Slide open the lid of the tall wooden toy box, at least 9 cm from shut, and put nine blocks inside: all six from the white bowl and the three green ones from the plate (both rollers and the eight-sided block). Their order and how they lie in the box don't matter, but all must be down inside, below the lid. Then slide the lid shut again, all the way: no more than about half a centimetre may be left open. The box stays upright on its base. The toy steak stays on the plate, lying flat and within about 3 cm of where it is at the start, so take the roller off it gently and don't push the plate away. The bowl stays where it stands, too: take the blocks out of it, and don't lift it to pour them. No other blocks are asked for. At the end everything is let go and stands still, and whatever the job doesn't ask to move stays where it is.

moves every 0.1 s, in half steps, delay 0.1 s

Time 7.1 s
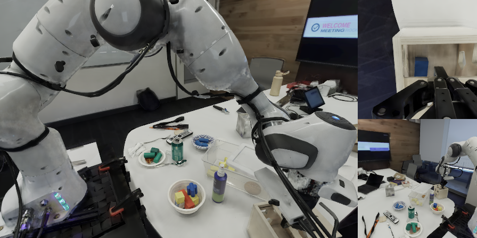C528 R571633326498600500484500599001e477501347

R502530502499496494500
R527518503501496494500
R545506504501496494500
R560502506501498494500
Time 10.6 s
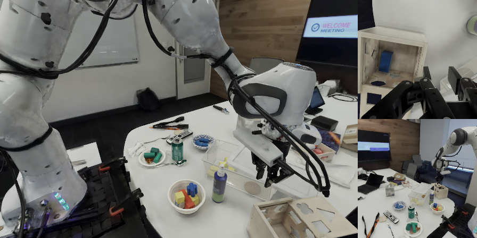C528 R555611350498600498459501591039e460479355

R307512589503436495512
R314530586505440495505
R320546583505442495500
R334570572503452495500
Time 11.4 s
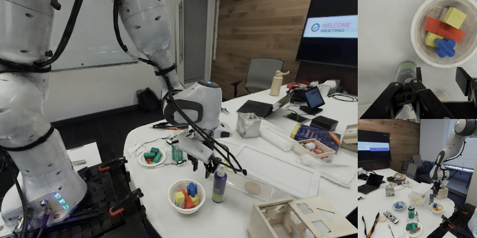C528 R515628373498600499424499565051e450471360

R463582509503494495500
R480550500503496495500
R489524496503498495500
R497504494503498495500
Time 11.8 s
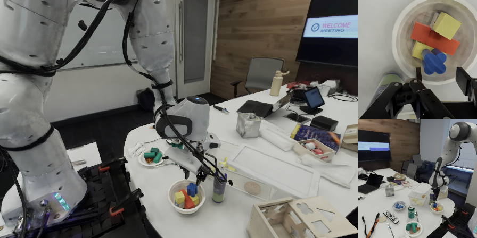C528 R509641375498600499422499563051e457477363

R498496498503498495500
R496494499503498495500
R494496499503498495500
R491496497
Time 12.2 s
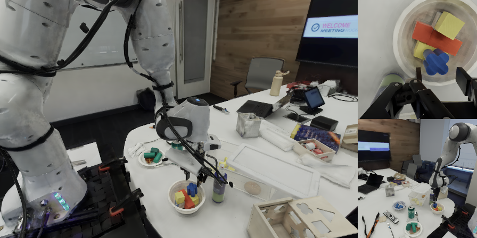C528 R510641375498600499423499563051e457478363

R489496496
R491496496
R493496497
R496494499
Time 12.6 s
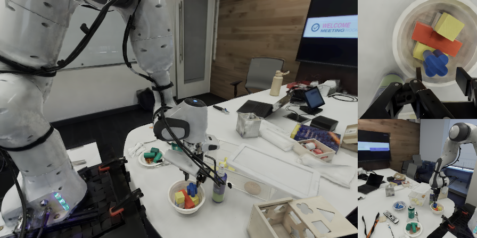C528 R509641375500600500422500563051e458478363

R498494500
R500492502
R500494502
hold
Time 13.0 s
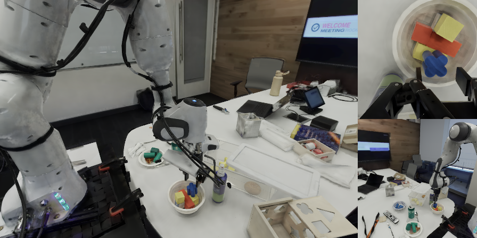C528 R509641375500600500422500563051e457478363

hold
hold
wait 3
R506514501500498500507
R511526502500498500507
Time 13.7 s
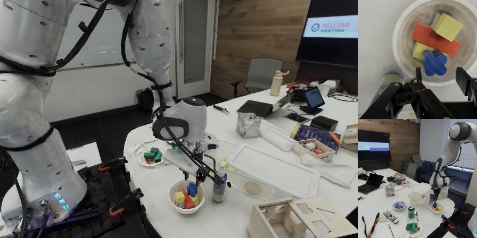C528 R508641375500600500422500562053e457478363

R511538502500498500505
R513552502
R514560501
R516564501
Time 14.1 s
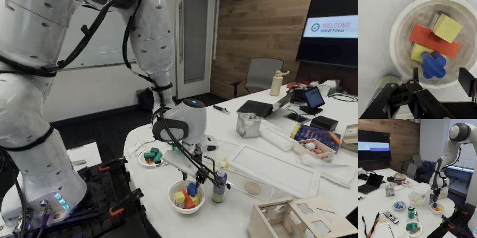C528 R508643375499600500422499562058e458479363

R512548498
R506530497
R508518499
R510512500
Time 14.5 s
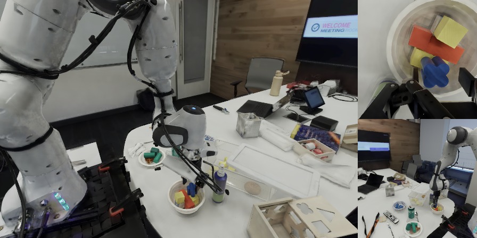C528 R507648375499600500422499562058e462483363

R510512500
R510512500
R510512500
R508512501
R506512501500500500460
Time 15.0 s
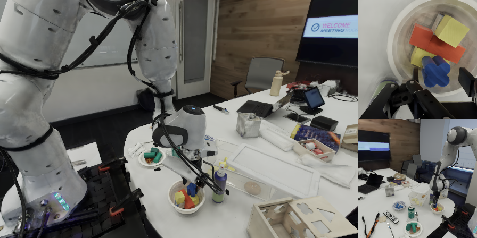C528 R508648375500600500422500562058e462483363

R506510501500500500460
R504506501500500500460
R504502499500500500460
R500500500500500500465
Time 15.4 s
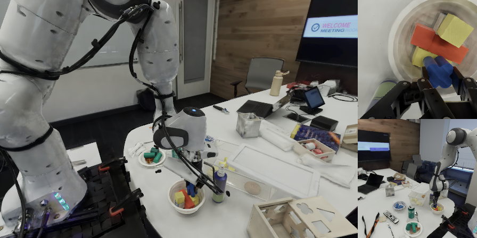C528 R508649375500600500422500562035e463484364

R500500500500500500466
R500500500500500500466
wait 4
R489476498
R479454494
R479416494
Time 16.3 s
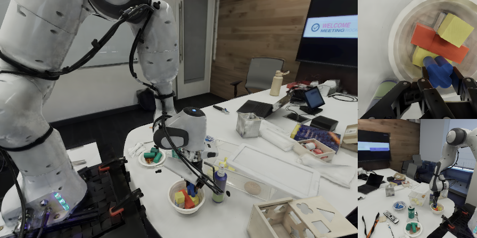C528 R508649375500600500422500562035e462483363

R476380492
R498354480
R517340469
R562352450503522506490
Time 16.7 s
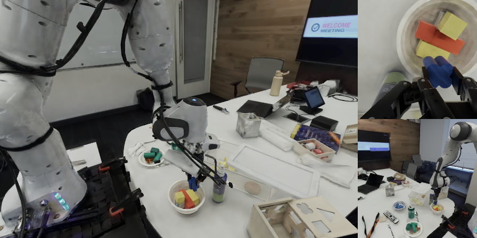C528 R511637374502600501422501562035e456476361

R602374435505542507490
R618408430509566506490
R624440431513584506490
R609468440517594505490
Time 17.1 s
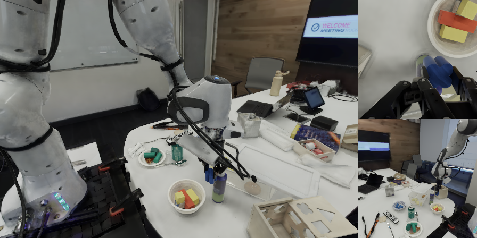C528 R527619364503600504436499577035e449469355

R600484447519600505490
R595496454519600503490
R596500456518602501490
R602502455516602497490
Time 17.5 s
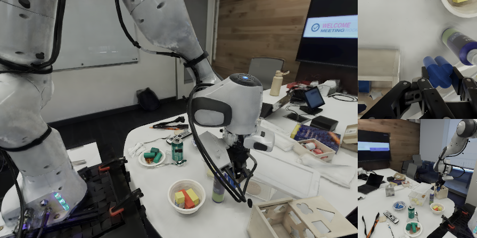C528 R543616354509599511479491597035e454472352

R607502452515602495490
R626502443513600492490
R642504432510596490490
R646506429508574490490
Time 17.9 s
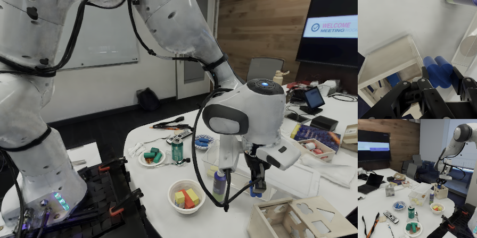C528 R559616346518598512528484595035e460478351

R648510431505552493490
R622510446504530497490
R599510462504518501490
R562506483505510503490
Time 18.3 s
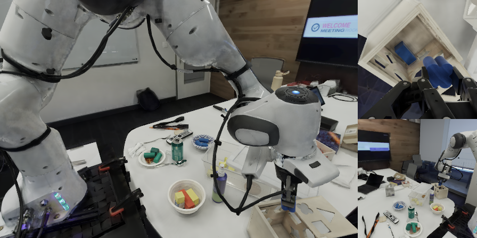C528 R578617334525596508550480584035e468487351

R536500498503506504490
R516496507503504504490
R506494513503504506490
R500492512503504506490
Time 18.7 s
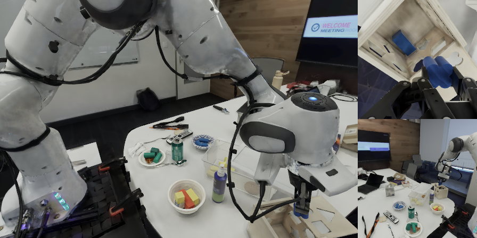C528 R584618332526596507551480584035e472492350

R500490512503504506490
R499492508
R499494504
R496498503
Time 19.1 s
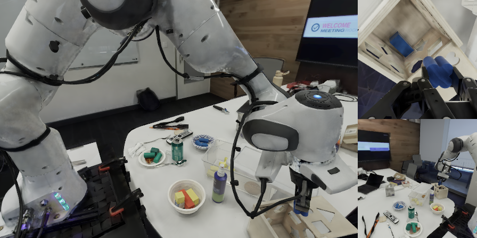C528 R584617333525596509553479582035e472492350

hold
hold
R497500496
R497500496
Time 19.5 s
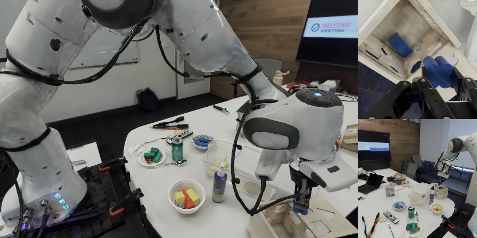C528 R584617333524597508553479582035e472492351

R498500498
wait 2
R487508498
R475516496
R481538495
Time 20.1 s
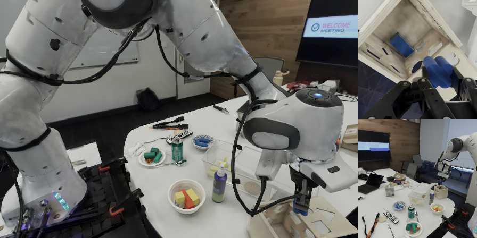C528 R583617333524597508553480582035e472493351

R493554497
R500568498
R504578497501500494490
R509580496501500492490
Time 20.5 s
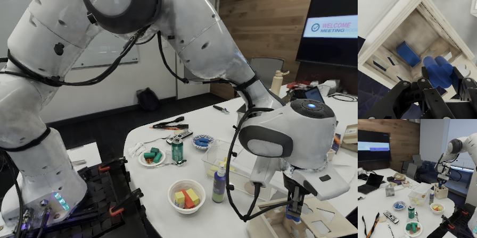C528 R580625333521598507554482582035e473495351

R514578498503500491490
R520572498503498491490
R522566498503498491490
R526560497502498489490
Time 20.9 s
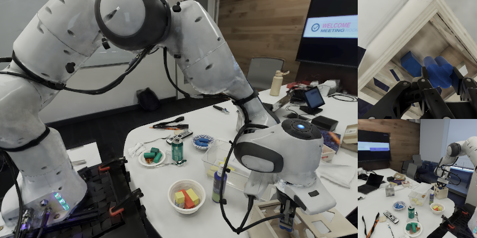C528 R578637333520598507554483582035e477501350

R530554497504500489490
R531548501504500489490
R533544500504500489490
R522526500502498489490
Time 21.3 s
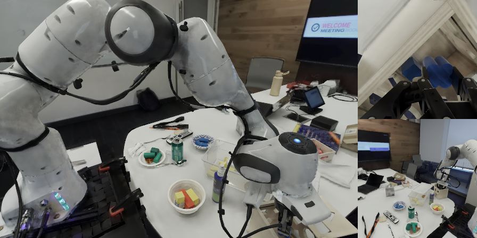C528 R579645333520598507554483582035e479507349

R512510500503498491490
R510498500503500491490
R512494500503500491490
R512494500503500491490
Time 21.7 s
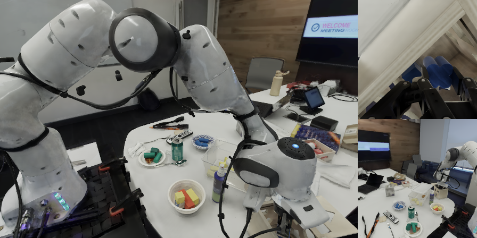C528 R579648333520598507554483582035e480510349

R512494500503500491490
R512494500503500491490
R512494500503500491490
R508494501503498493514
R504496499503498495507
R502498500502500498507
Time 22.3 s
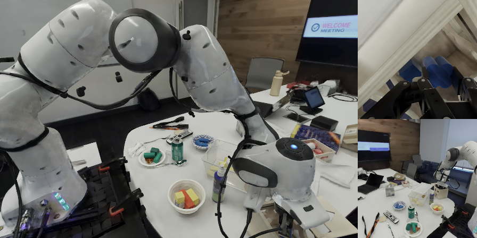C528 R581647333524597508553481582042e480510348

hold
hold
R499498504
R498498502
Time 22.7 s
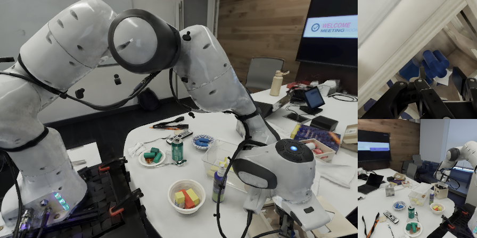C528 R581647332524597508553480582042e480510348

hold
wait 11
R490478500
R484456501
R484424501
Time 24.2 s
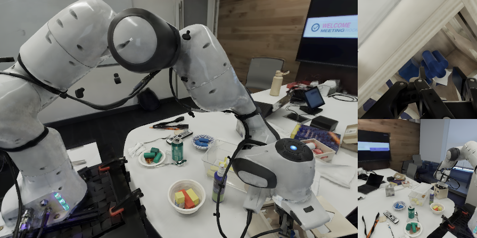C528 R580646332524597508553480582042e480509348

R486402502
R483388505
R477384510
R453390535
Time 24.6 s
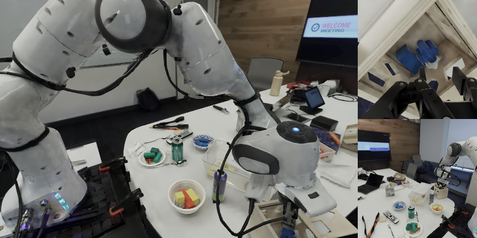C528 R581633332527596507553479582042e476499349

R433398559501500506500
R406416588499498506506
R387430608499496508506
R371444617497490507500
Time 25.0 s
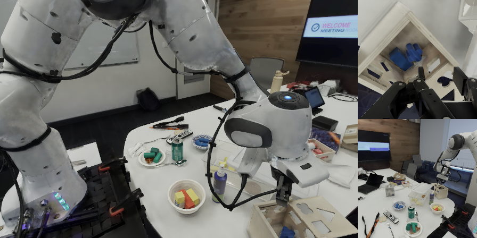C528 R574618342526596509553478582046e467487353

R364452614495482505500
R362462612495470505500
R361468610493460505500
R365472609493448505500
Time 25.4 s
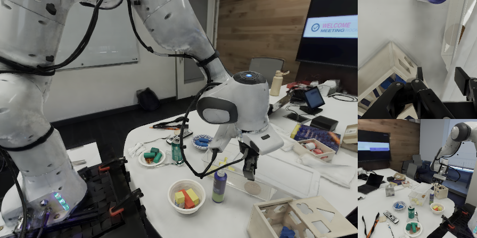C528 R555613361522597511545480587048e455475359

R368476613493436505500
R370482613491426506507
R374486614491420504507
R376492614489412504505
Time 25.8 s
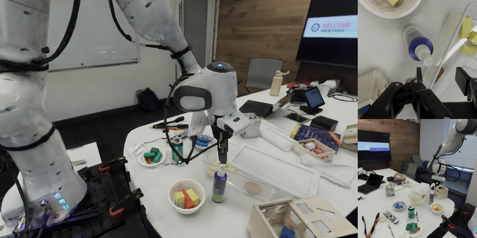C528 R535611380513598514517484597053e445468360

R376498616489408504500
R378504615487406504500
R378508615487404504500
R382514615486404502500
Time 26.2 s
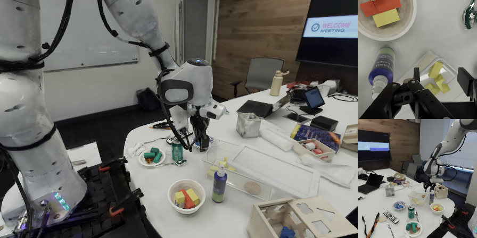C528 R515612399505599513473489596055e438464363

R384518614486406502500
R386526612486410500500
R390534613486412499500
R394546612487420498500
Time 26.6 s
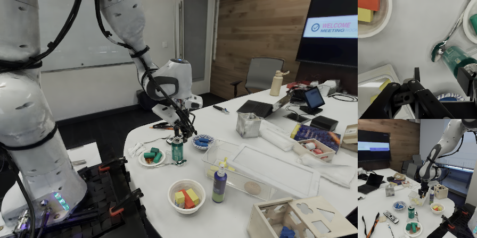C528 R495615417499600508433494574055e434464368

R398558614487426496500
R406576612489436496500
R416586619493444495500
R424606619495460495500
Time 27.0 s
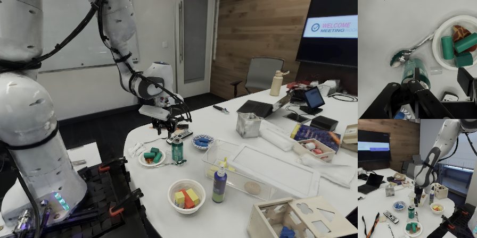C528 R475622432498600502411497545055e431467377

R432620618497472494500
R448632605499484496500
R460638593499492496500
R482622570
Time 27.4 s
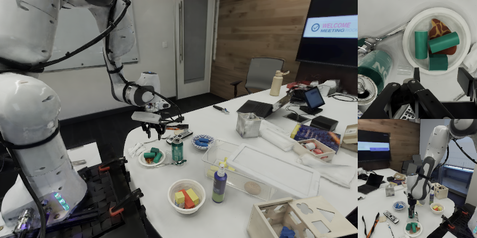C528 R461636445498600500405498531055e432476390

R498606555
R511572541
R520544531
R521524527
